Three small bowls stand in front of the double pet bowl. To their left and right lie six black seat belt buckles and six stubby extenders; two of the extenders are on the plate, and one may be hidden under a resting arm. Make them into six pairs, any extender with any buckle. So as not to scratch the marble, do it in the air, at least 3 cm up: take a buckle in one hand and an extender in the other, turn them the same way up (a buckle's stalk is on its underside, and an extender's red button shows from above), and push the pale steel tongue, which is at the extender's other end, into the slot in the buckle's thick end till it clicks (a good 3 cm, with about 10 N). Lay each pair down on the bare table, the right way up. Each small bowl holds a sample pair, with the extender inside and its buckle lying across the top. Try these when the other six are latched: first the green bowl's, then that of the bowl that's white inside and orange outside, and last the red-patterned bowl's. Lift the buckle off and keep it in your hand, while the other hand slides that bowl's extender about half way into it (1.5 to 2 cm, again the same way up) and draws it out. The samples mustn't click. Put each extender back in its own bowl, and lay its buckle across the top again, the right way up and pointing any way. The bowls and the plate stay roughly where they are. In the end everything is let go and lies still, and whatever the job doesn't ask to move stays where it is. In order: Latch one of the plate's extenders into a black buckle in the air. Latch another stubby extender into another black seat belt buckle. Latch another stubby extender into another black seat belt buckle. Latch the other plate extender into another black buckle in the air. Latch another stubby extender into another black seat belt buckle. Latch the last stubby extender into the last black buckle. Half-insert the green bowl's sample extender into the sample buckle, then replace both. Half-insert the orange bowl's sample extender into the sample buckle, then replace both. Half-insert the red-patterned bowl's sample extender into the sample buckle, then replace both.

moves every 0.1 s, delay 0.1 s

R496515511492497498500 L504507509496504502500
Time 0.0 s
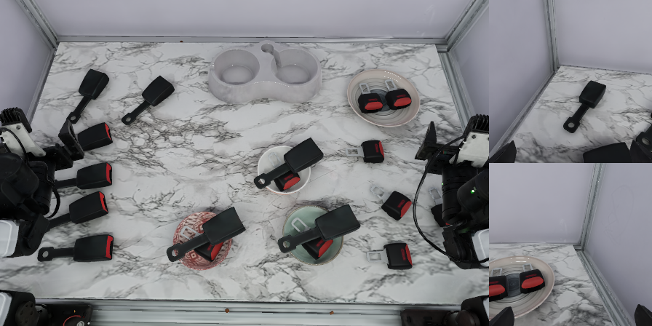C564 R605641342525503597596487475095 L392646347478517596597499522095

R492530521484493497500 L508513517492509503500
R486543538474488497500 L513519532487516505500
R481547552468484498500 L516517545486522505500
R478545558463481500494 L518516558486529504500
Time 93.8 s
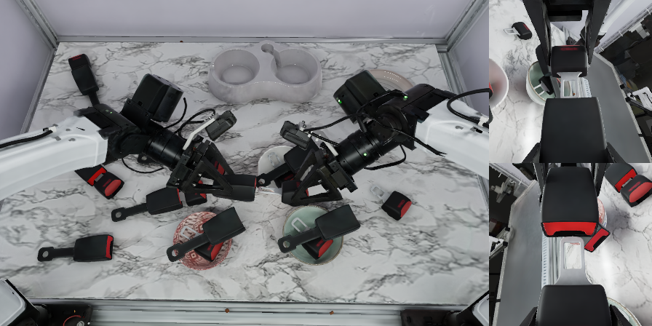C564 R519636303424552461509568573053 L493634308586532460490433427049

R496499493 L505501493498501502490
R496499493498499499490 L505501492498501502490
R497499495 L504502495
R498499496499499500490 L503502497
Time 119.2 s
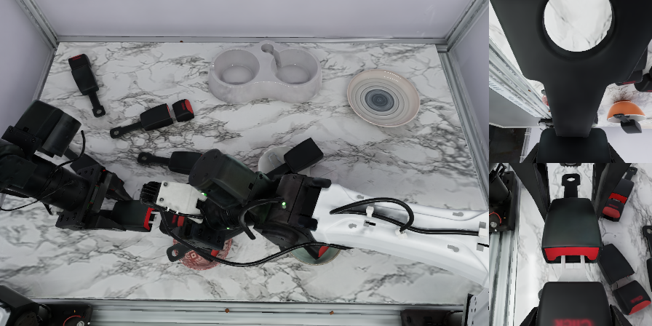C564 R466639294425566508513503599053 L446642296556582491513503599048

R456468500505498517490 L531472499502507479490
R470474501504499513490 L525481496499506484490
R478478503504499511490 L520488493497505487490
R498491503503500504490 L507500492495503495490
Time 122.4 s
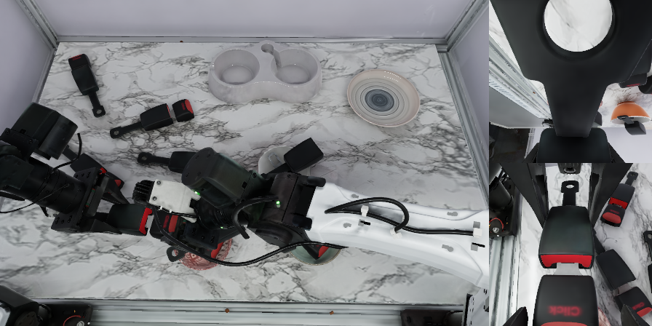C564 R465638293425566507513504599073 L442642295555583489515503599048

R548497525500506492500 L434537488512508512490
R567502537501510488500 L438557491513507513490
R580503546500513485500 L457573492508505510490
R587507548499515483500 L473580497506503507490
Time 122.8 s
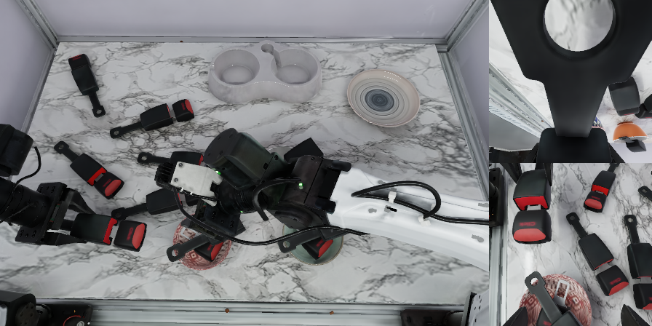C564 R477636302429570513521503598073 L424652292546589495516497599048

R590507546497515482500 L487567495503502504490
R592506542496516482500 L493554492500501502490
R587497536497515485500 L496531490499500501490
R580489532498514489500 L497518488496498500490
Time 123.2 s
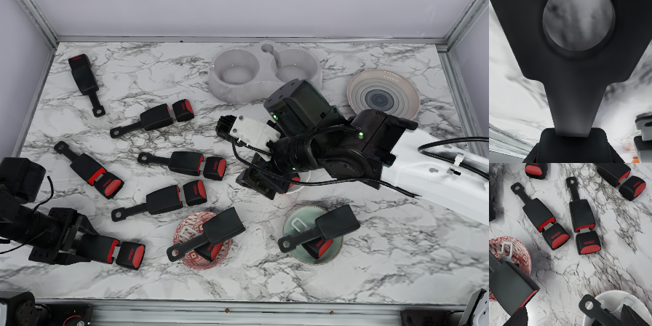C564 R505634322445579526542500591073 L419673288543590493518499598048

R562491522499511492500 L497510489496499500490
R547496515499508495500 L498508490496499500490
R526500505499504497500 L498508490496499500490
R512502498 L498507490496499500490
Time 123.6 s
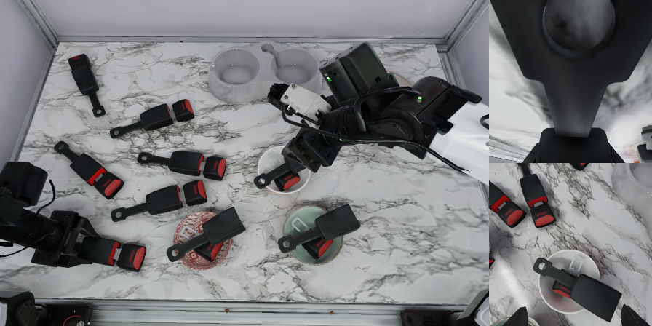C564 R522631330453582532554498584073 L419673288543590493517499598048

R505503494 L498507490496499500531
R504503495 L498507490496499500531
R503502495 L499506491497499500529
R503502495 L499505493
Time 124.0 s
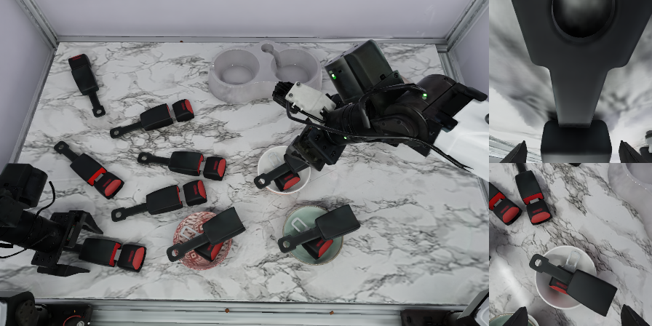C564 R523631330454583531554498584073 L419674286543590492516501599078

R503502495 L499503496
R503502496
R502504496
R501505498 L500488502
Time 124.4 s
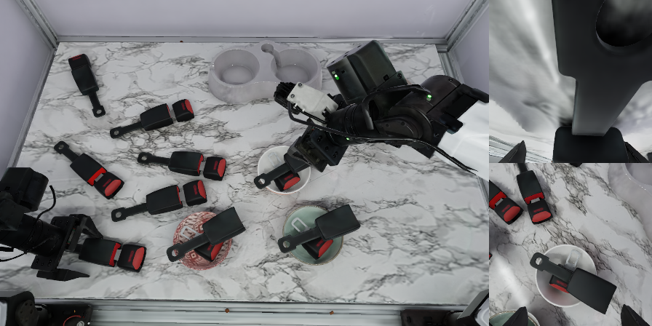C564 R523630329453583532553498585073 L419675285543590491516502599078

R500504499 L500476502502501500500
L499465501502504501500
L499457502502506502500
L500463516509513504500
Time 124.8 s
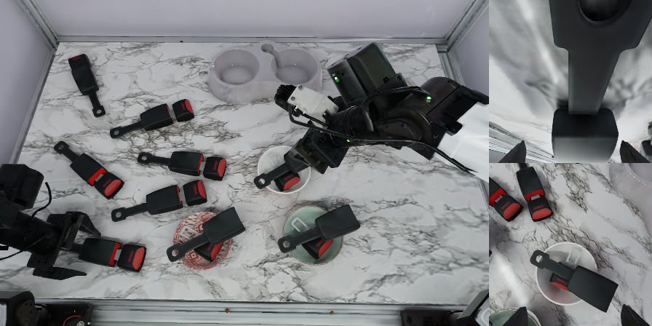C564 R524631329454583531553498585073 L419668287543590494518498598078

L502471528515520507500
L511475544526532510500
L519476556534541512500
L531473564540546512500
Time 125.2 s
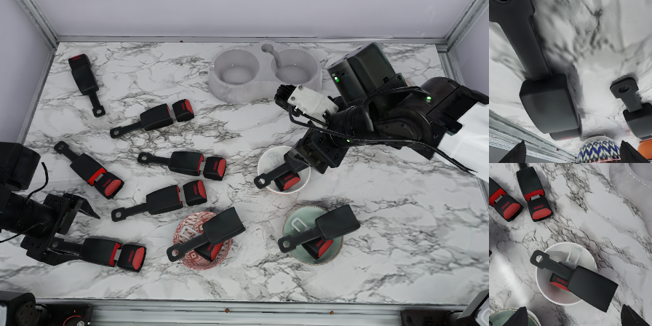C564 R524631329454583531553498585073 L422661295538592498541484590078

L540471570544547510500
L553467570547547509500
L562464569548547508500
L574462563550546506500
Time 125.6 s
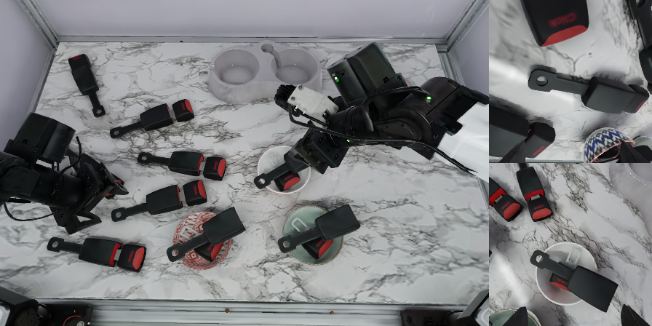C564 R524631329454583531553498585073 L437655310536592514578462550078

L582459560551545504500
L590458550552542502500
L596455543552540499500
L600454532552537497500
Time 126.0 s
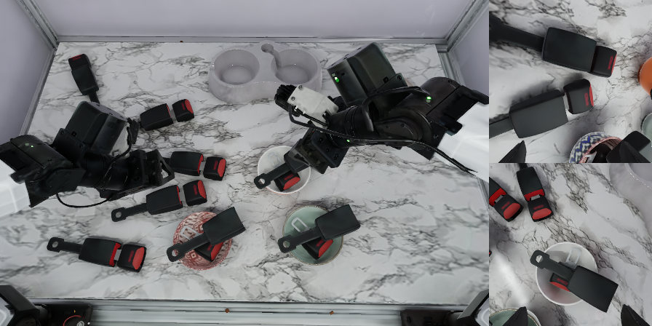C564 R524631329454583531553498585073 L461650319545585529589455493078

L603452524552535494500
L603452512551532491500
L603451503550530489500
L600451491549527486500
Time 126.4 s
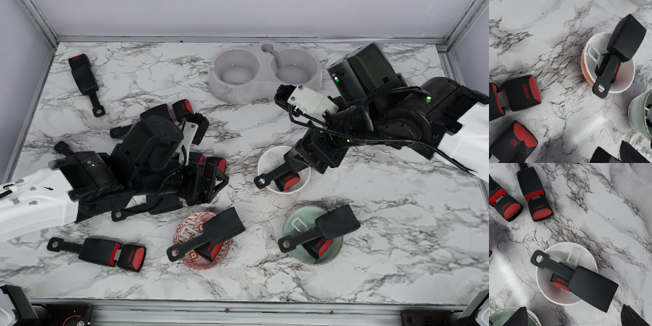C564 R524631329454583531553498585073 L489647318560571537575464445078

L598450482548525484500
L594450472546523481500
L590451465544521479500
L581453463539517478500
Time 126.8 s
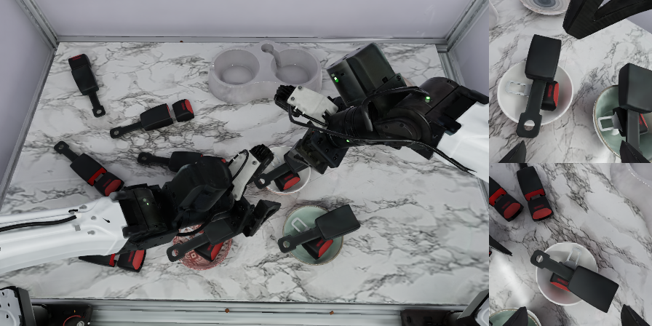C564 R524631329454583531553498585073 L514646306577553536551484416078

L574454462535514476500
L553473473522509482500
L536492483511505489500
L520490496506501492500
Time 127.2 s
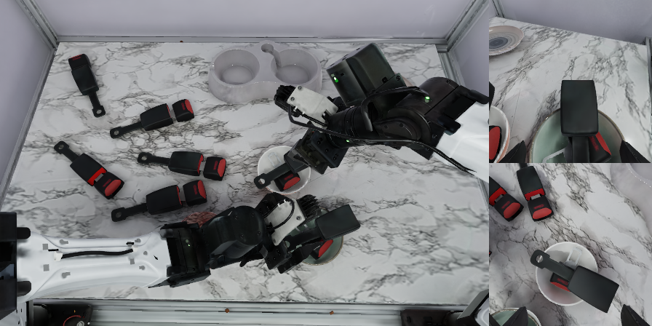C564 R524632329454583531553498585073 L530649292586540531534498406078

L515482503504498491500
L514471504505498490500
L514468504505498489500
L513469505505498489500
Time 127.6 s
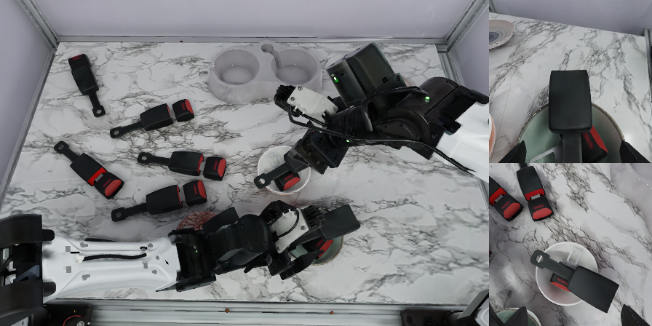C564 R524631329454583531553498585073 L530653292585542530534499406078

L513469505505498489500
L511472505504498490500
L508480503503498493500
L504490500501499497500
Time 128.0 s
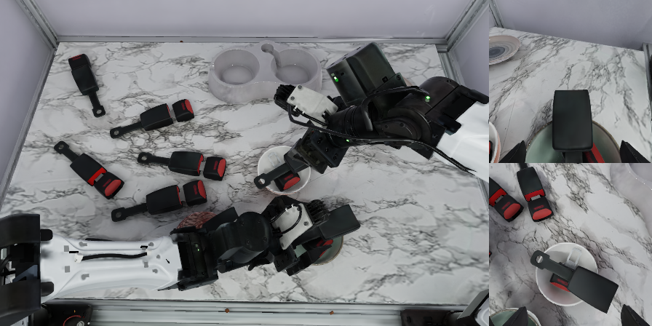C564 R523631329454583531553498585073 L533646294588533533536499407078

L501498499
L500502497
L500502498
L499502498
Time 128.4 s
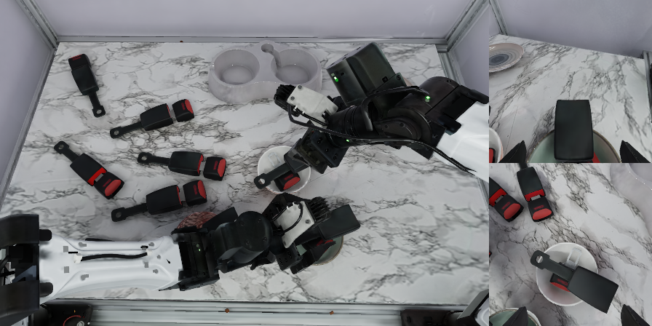C564 R523631329454583531553498585073 L533644294588532534536500407078

L499502499
L499503499
L499502499
L499502499
L499502499
L499502499
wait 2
